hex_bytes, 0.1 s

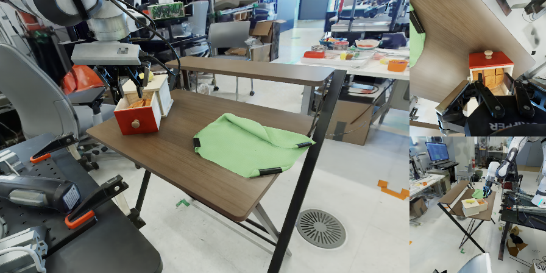R -231 206 600, -10 96 28, -100 -9 -2, 49. Camera 342, -5 52 85, 99 10 0

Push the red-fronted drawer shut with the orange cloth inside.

8317FF8127FD8017F474A
